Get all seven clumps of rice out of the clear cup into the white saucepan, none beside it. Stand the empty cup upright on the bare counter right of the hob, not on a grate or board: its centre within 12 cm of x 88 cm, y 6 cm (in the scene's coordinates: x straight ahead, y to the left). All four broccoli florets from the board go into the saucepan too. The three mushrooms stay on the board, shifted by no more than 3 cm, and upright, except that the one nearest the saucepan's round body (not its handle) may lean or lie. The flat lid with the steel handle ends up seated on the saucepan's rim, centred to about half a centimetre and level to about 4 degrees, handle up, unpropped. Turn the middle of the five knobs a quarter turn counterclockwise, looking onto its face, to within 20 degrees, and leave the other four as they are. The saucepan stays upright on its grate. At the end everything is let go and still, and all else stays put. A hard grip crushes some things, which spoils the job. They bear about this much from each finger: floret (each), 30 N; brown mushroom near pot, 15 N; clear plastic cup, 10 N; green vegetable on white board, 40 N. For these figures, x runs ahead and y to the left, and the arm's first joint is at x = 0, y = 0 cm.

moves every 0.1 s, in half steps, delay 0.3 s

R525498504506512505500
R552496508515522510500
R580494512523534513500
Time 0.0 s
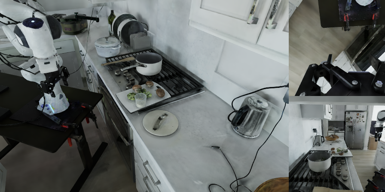C538 R390640433496599511538491592087e308563508

R600488512526538518500
R580488505522530517500
R584486503524530519500
R589484504526534518500
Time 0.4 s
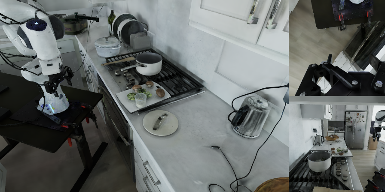C538 R396640435495598517548487587087e313561505

R570482502520528513500
R579482503520530516500
R586482507525534517500
R572482506520528513500
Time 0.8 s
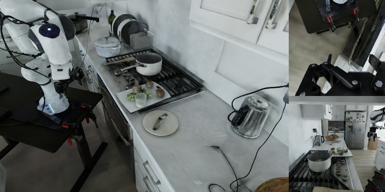C538 R407640437492595529561482577087e326557498

R580486505522530515500
R588488505523534516500
R572488506519528515500
R580490505520530516500
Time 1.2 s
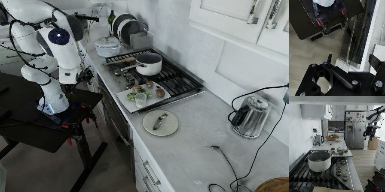C538 R417639438491591539573479565087e337557492

R589492507523532516500
R576490507520528513500
R583494504522528515500
R589496507523532516500
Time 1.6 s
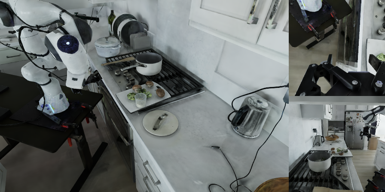C538 R427640440493587549583478552087e348558487

R578494505520528513500
R583500504520528516500
R590502505522530517500
R580500505522528515500
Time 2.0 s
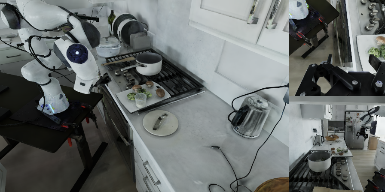C538 R438641442496581558590478537087e357560482

R586504504522528515500
R590508505523530516500
R584504503520528513500
R589508504522528515500
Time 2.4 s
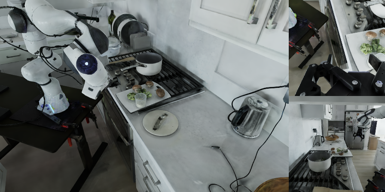C538 R449643443500575566596481522087e366564478

R593510505522530515500
R588508505522528515500
R586510504522528515500
R582510503520526513500
